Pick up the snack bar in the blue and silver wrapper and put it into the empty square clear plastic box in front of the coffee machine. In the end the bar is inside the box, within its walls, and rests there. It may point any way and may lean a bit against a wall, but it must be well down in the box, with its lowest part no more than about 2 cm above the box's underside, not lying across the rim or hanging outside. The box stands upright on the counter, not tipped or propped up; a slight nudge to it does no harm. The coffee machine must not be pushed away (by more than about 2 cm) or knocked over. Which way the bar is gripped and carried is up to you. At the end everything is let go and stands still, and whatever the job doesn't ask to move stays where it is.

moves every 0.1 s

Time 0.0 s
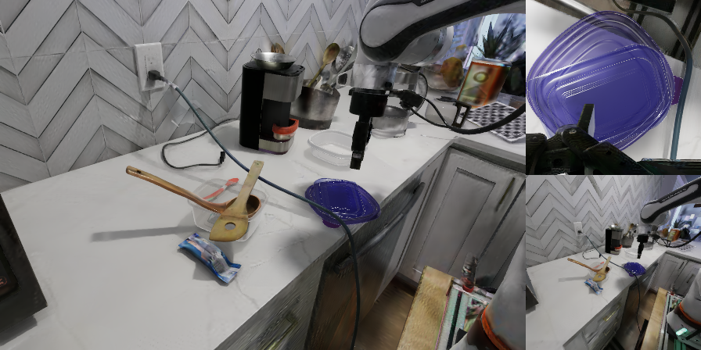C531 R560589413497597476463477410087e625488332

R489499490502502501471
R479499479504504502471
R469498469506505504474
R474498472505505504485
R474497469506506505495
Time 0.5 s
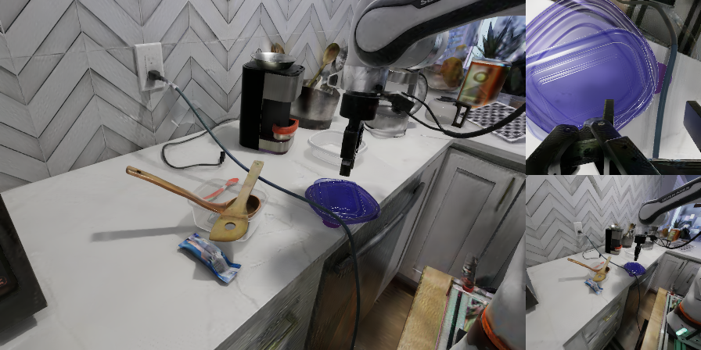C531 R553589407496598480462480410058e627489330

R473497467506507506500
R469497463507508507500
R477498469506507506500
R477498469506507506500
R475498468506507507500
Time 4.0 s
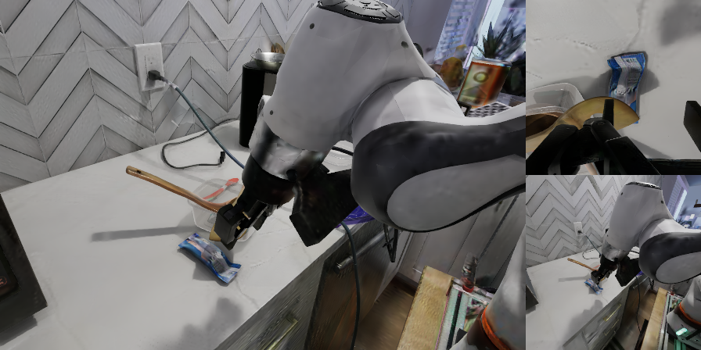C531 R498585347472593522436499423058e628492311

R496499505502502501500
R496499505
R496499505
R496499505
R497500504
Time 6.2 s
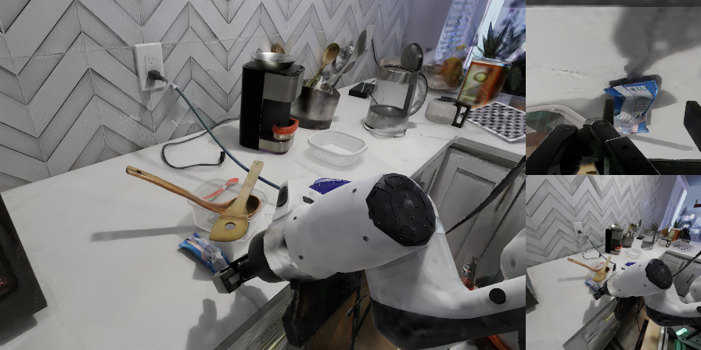C531 R494608350452575546430499428058e612499290

R497505513503501502500
R497504511503501501500
R496503509503501501500
R495502509503501502500
R495502509503501502500
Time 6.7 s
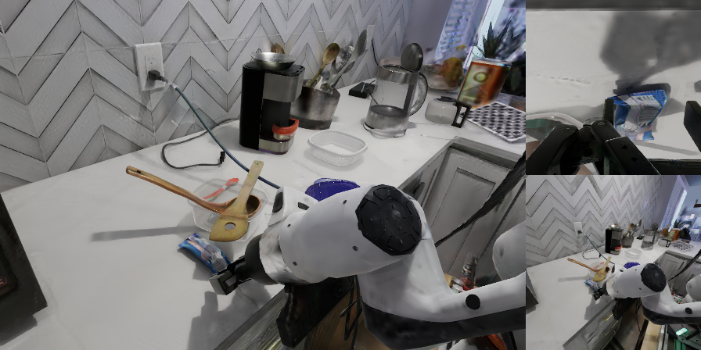C531 R493611352452574546430499429058e607501288

R496500509503501502500
R497497508
R498495506
R499494505
R499494505
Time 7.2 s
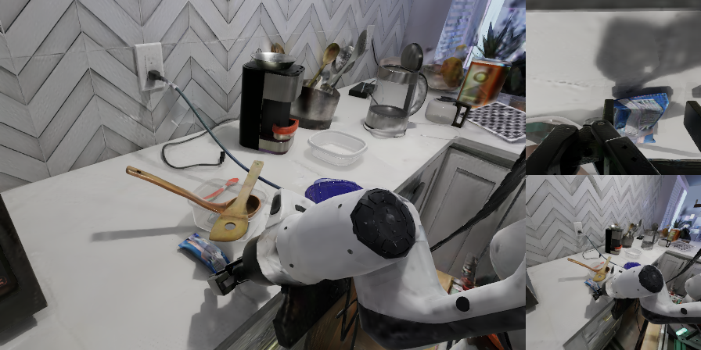C531 R492612353452574547430499429058e604502288

R500494506
R500495505
R500496504
R501498502
hold
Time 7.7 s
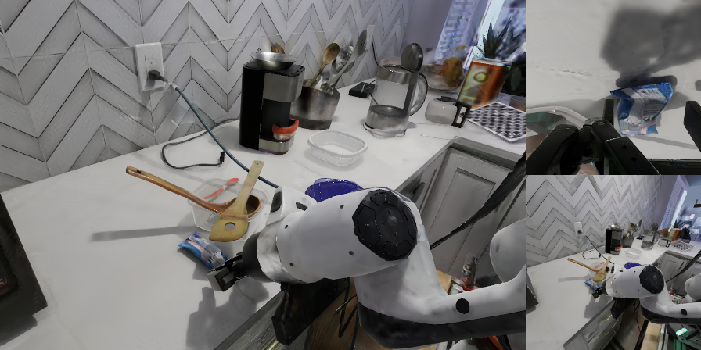C531 R492611354451572549429500429058e605503286

hold
R501502500
R501502500
R501502500
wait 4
R498504502
R497506504
R496508506
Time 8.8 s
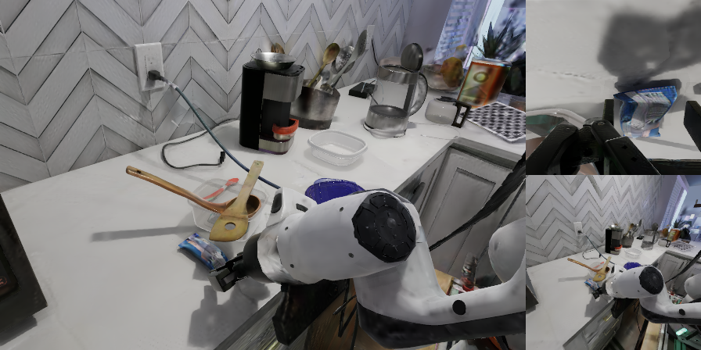C531 R492612355451572549429500429058e603503285

R494507506
R493506505
R492505504
R491505504
R492503502
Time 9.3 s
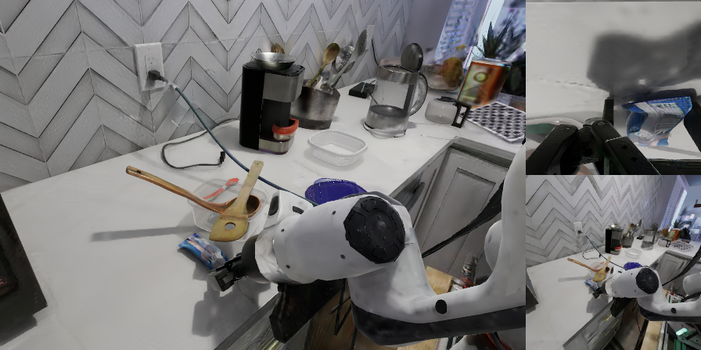C531 R491615358451572549429500429058e598504285

R493501501
R495501499
R496501498
R496501497
R496501497499499499460
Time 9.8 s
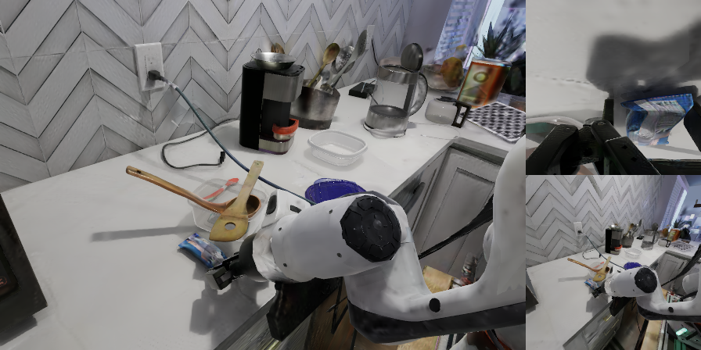C531 R490615358450572549430500429057e597505285

R497501498499500499460
R499501498499500499460
R501502500499500499460
R501502500499500499460
R501502500499500499460
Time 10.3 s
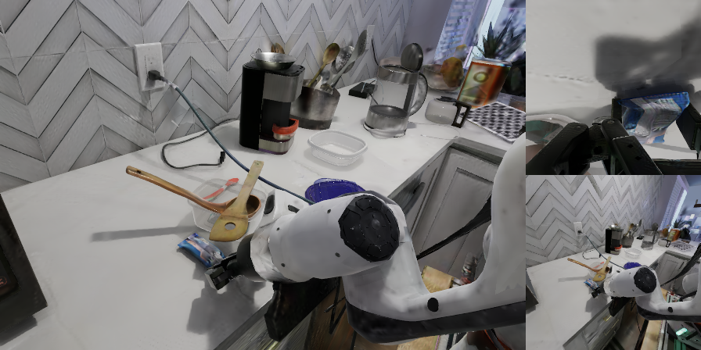C531 R489614358450572549430499429047e597505286

R501502500
R502502500
R502502500
R502502499
R502502499
R502502499
R502502499
R502502499
R502502499
R502502499
R502502499
R502502499
R497500486
R492497472
R488495461
R486483451
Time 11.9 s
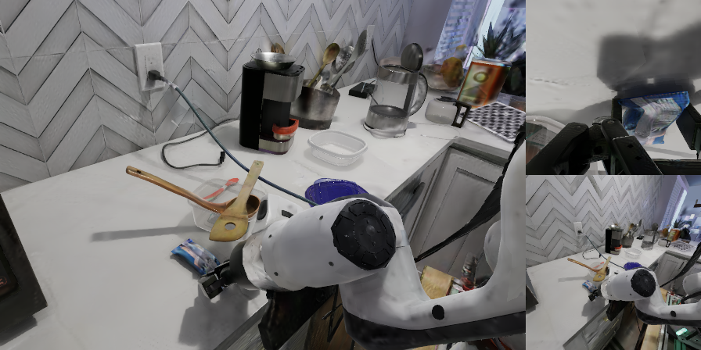C531 R487614352451573548431500428047e600504286

R485472449
R491451465
R497435482
R503425497
R506423503
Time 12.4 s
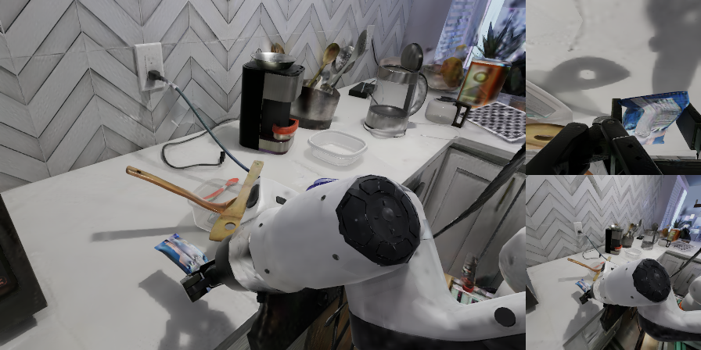C531 R484598342452573548430500429047e613501288

R506444502
R505464499
R504480497
R504486498
R503486498
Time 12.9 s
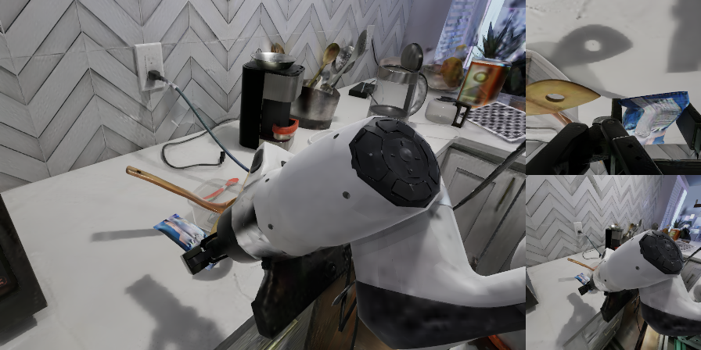C531 R485589342452574547430500429047e620499291

R503488499
R503491499
R503496501
R503500502
R502502502
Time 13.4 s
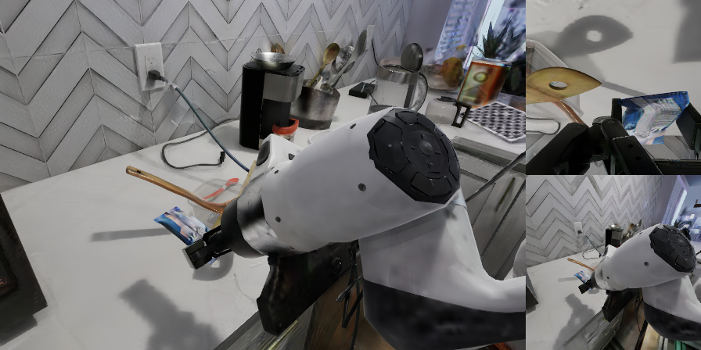C531 R486586342451572549430500429047e623501289

R500502501
R499502500
R498501499
R498501499
R498501499
R498501499
R498501499
R498501499
R498501499
R498501499
R498501499
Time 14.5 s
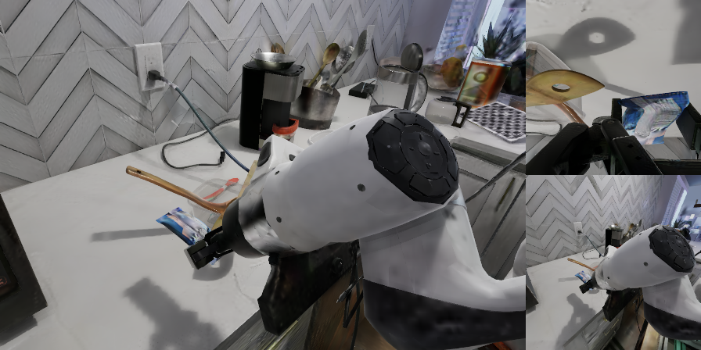C531 R486586342451572549430500429047e623501289

R498500499
R498499499
R498499499
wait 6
R508498513500503499490
R517497526500506499490
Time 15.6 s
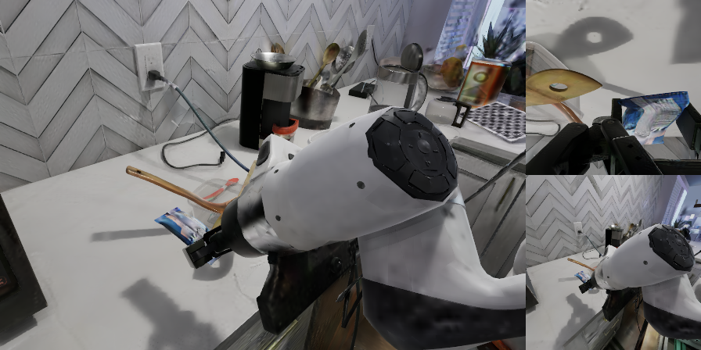C531 R486586343451572548429499429047e623500290

R525495537500508499490
R525497532501507499490
R528497533501508499490
R531496533501508499490
R535494538502509499490
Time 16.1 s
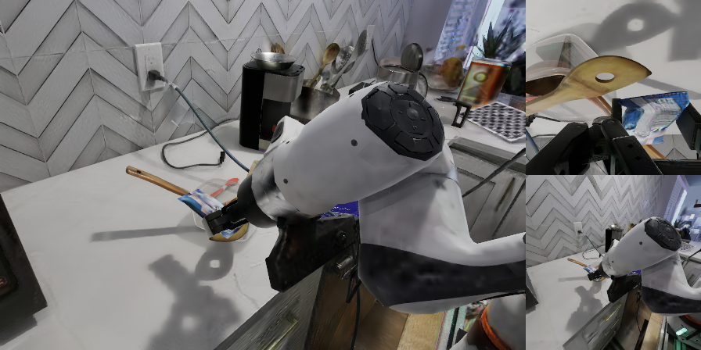C531 R492585356455573551424498435047e624500291

R531495530502508499490
R532495530502508499490
R533495532502509499490
R536494537502510499490
R531495531502508499490
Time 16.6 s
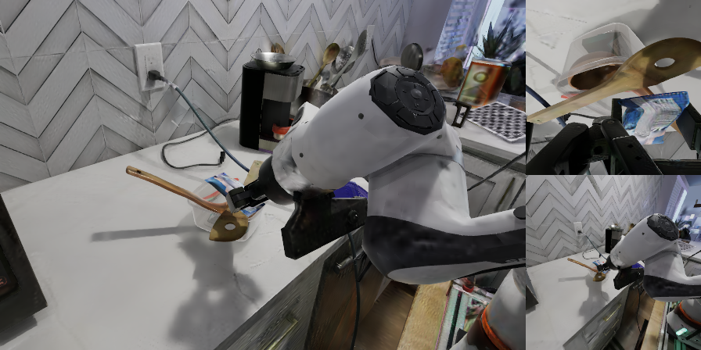C531 R500583368460573555418499442047e626501290

R531495533502508499490
R532495536502509499490
R535495541502510499490
R530496533502508499490
R530496533501508499490
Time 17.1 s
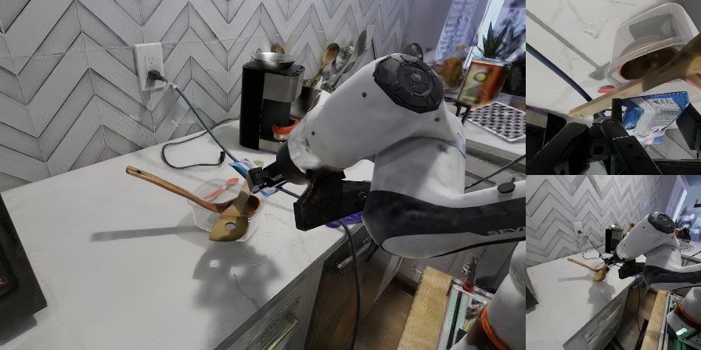C531 R508582381465573558414499450047e625501289

R531497534500509499490
R534496539500510498490
R529497532500508498490
R529498532499508497490
R530499533497508497490
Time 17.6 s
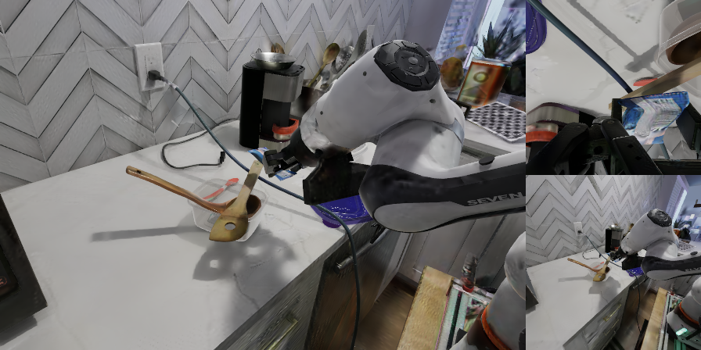C531 R516581394471574560409498458047e623500289

R532500538496509496490
R526501530496507497490
R524502531495507497490
R524501533495508496490
R526501538494509496490
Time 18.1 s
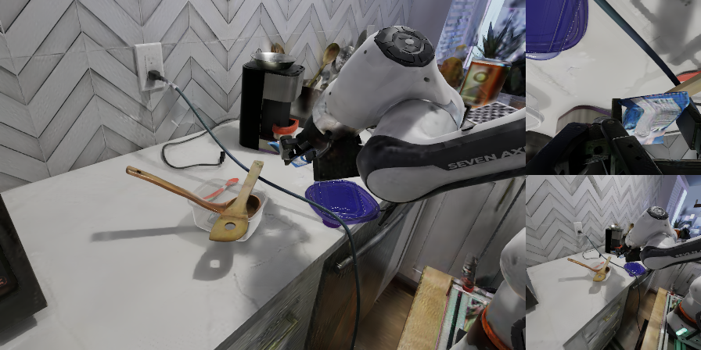C531 R525581406478577559406498467047e620498293

R521500531495507496490
R521501532495507497490
R522501533494508497490
R526500538494509496490
R521500531495507496490
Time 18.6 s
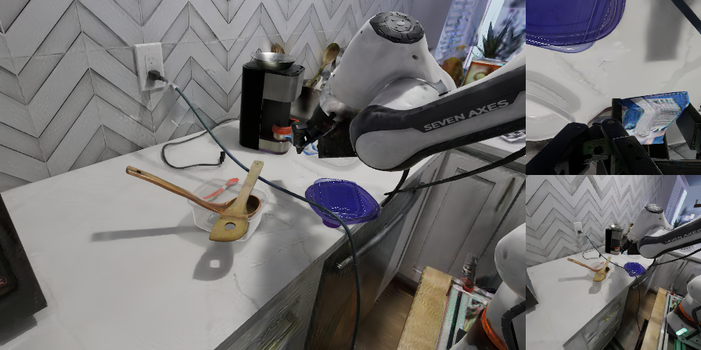C531 R533581419484581556403497476047e615495299

R521501532495507496490
R523502534494507496490
R526501539494508496490
R521501532495506496490
R521502533495507496490
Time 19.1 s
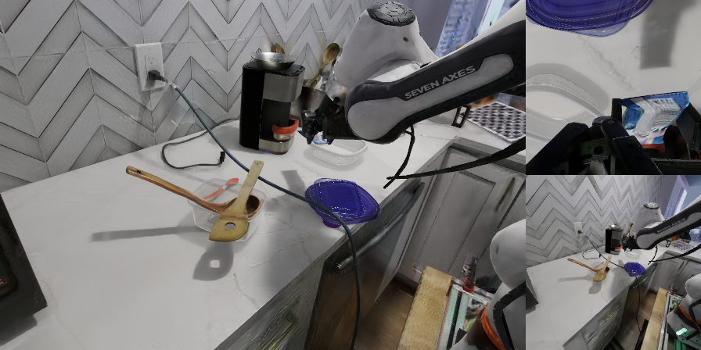C531 R540581432489585552401497485047e610492307

R522503534494507496490
R526503538494508496490
R521503531495507497490
R521504533494507497490
R522505534494507497490
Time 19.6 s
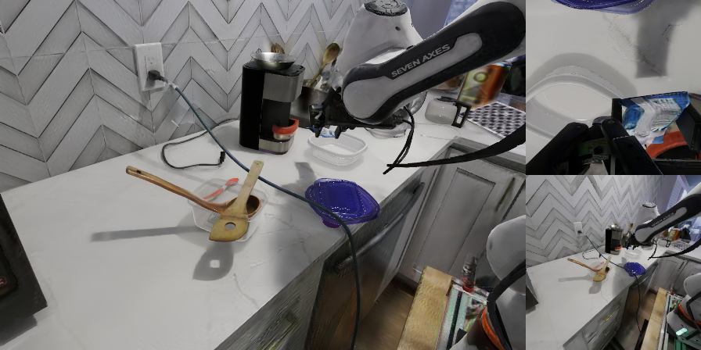C531 R548582444494588548400497494047e607489318

R525505539493508497490
R521504531495506497490
R521506533494506497490
R521507534494505497490
R523507536494506497490
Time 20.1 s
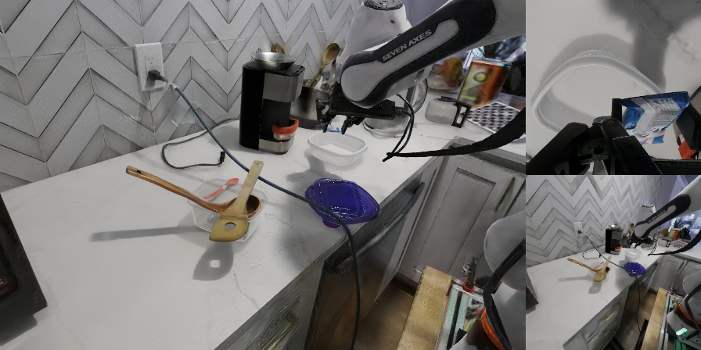C531 R555585457498591542400497502047e605488330

R520506531495505497490
R518506528496503497490
R515506523497501496490
R514505520498500496490
R513503517498500496490
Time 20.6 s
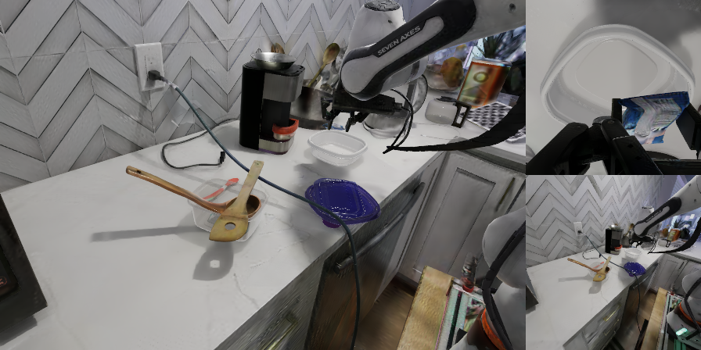C531 R560587468499592540400497505047e605489340

R512502514498500497490
R511501511499500497490
R510501508499501497490
R509501507499501497490
R508501507499500497490
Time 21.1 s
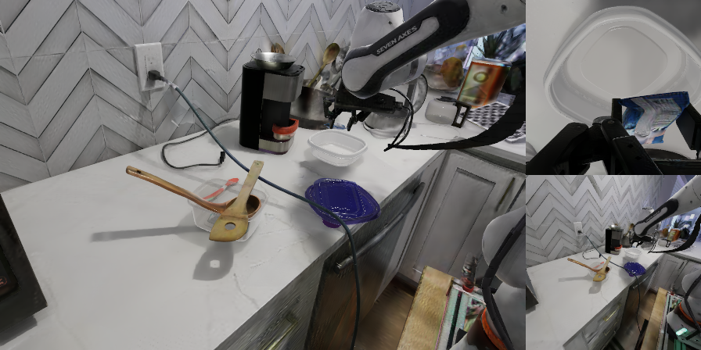C531 R562588472499592539400497505047e605489345

R509500507499500497490
R508500505499500497490
R507499503499500497490
R505499500500500497490
R504499499500500497490
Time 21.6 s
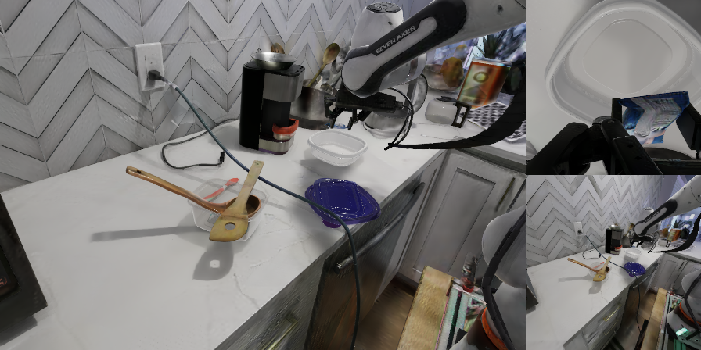C531 R563589474499592539400497505047e605490347

R504498498500500497490
R504498498500500497490
R504498498
R503499497
R502499498
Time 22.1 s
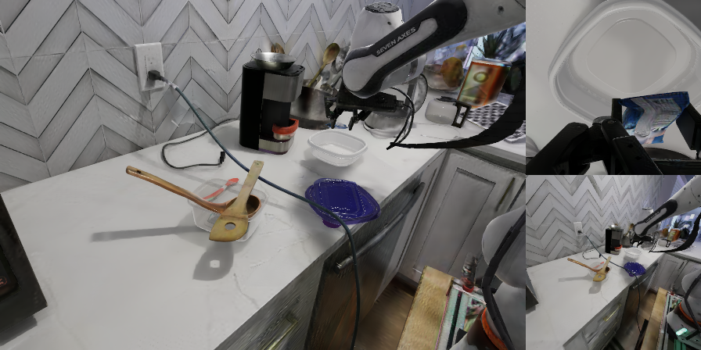C531 R564589474501592539400499503047e605490347

R502499498
R501498498
R501498498
R500498498
R500499498
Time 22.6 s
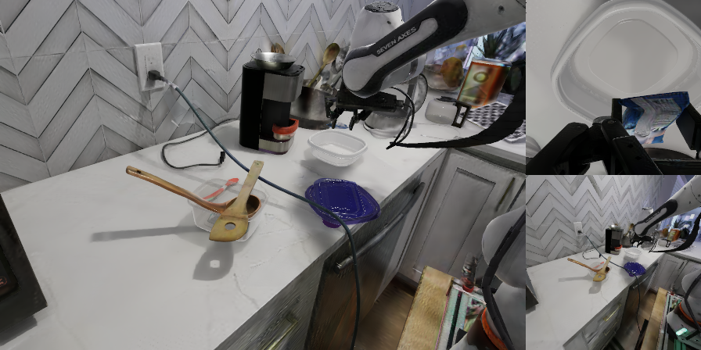C531 R564589474501592538400500505047e605489347

hold
hold
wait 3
R501516499
R502528499501500500490
R502536500
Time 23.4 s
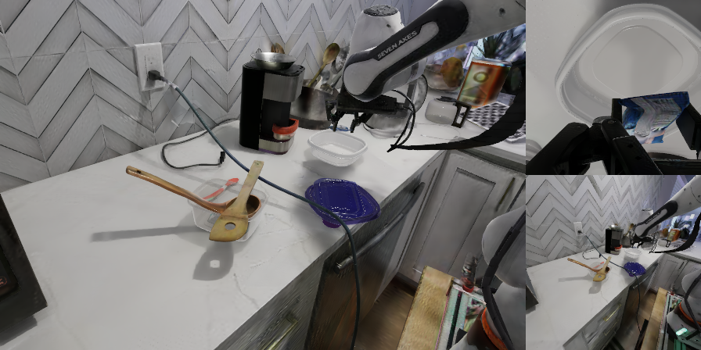C531 R566592473503592538400501505047e605490347

R499530503
R498528506503499502490
R498524508503499502490
R499523508503499502490
R499521507502499502490
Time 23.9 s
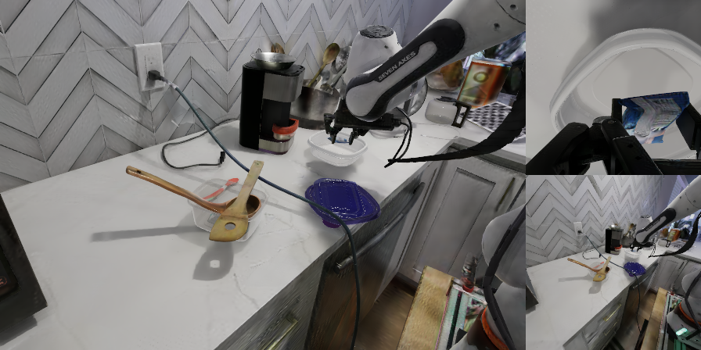C531 R566600472504592539400502505047e605490350

R498518507502499502490
R498516507502499502490
R498515507502499502490
R498515507502499503490
R498515507502499503490
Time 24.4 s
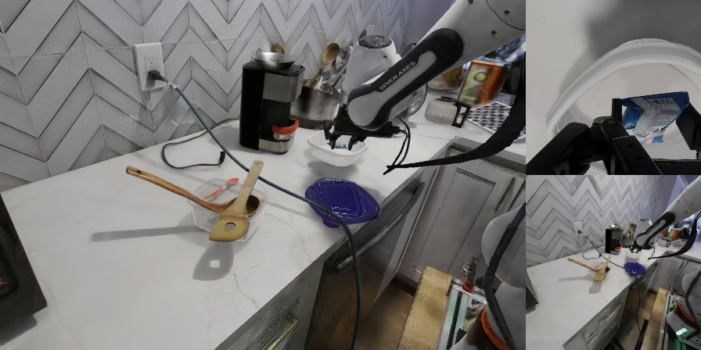C531 R566605472504592540400502505047e605491353

R498512507502499503490
R497509506502499502490
R497506506502500502490
R497505506502500502490
R497505506502499503490
